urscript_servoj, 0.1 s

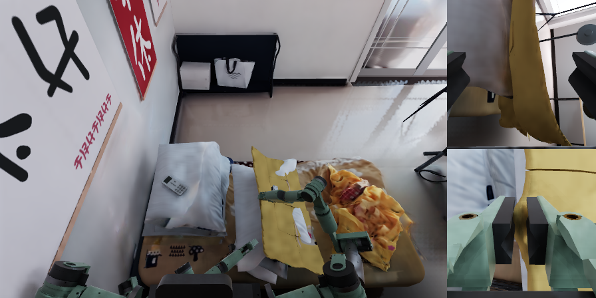R joints 133 -60 -91 -110 58 105 53, 499 -263 523, 43 39 -81, -4 -89 -45, 8. L joints 68 111 137 104 15 -57 86, 274 -192 497, 61 -71 -34, 0 -43 90, 70. Camera -109 -61 1609, 65 0 -76, 0 -100 0
servoj([2.3185, -1.0388, -1.5940, -1.9145, 1.0176, 1.8317, 0.9272]) # right
rq_move(227) # right
servoj([1.1940, 1.9377, 2.3858, 1.8102, 0.2586, -0.9879, 1.4944]) # left
rq_move(19) # left

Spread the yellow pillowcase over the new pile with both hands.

rq_move(255) # right
servoj([1.0706, 1.9373, 2.3599, 1.8703, 0.0577, -1.1282, 1.5805]) # left
rq_move(21) # left
